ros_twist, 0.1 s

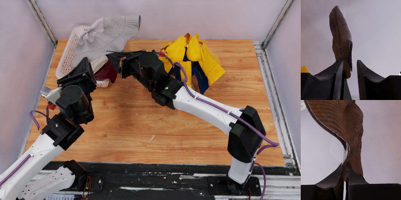R 354 156 370, 75 66 -6, -25 20 -95, 5. L 305 233 378, 95 32 -1, -5 16 99, 23. Camera -161 -6 962, 50 3 -87, 3 -100 -2

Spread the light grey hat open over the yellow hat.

right_twist: {linear: {x: -0.010, y: 0.001, z: 0.006}, angular: {x: -0.01, y: -0.03, z: 0.00}}
right_gripper: {position: 0.004}
left_twist: {linear: {x: -0.006, y: 0.034, z: -0.005}, angular: {x: 0.00, y: 0.00, z: 0.00}}
left_gripper: {position: 0.024}
